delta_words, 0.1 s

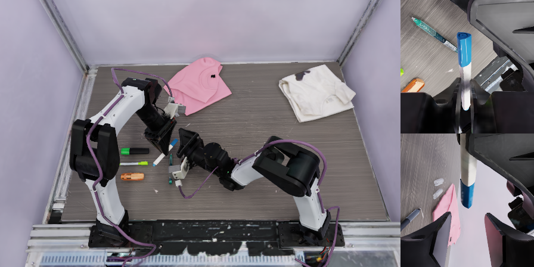R -92 855 475, -80 17 57, -13 -99 11, 44. L -146 846 418, 43 87 -26, 71 -50 -50, 11. Camera 966, -3 87 49, 100 3 0

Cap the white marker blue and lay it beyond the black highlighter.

R left 1 near 25 tipnear 1 ccw 5 open 1 L right 2 down 3 away 9 tipaway 2 tipright 1 close 11
